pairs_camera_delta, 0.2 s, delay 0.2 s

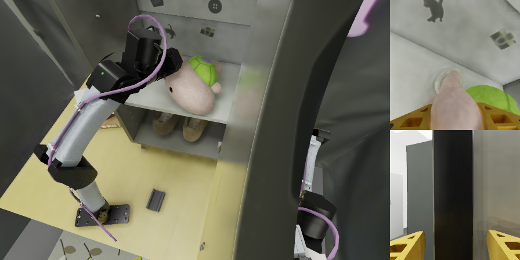R 56 205 349, -91 -12 -41, -10 -87 49, 49. L -73 -215 646, 34 -50 80, 84 -22 -49, 31. Camera 889, 0 -50 -86

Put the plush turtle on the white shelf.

R: position x=+0 y=+0 z=+0 grip=+1 | L: position x=-6 y=-20 z=+8 rotation rx=+2.7 ry=-0.6 rz=-3.9 grip=-31
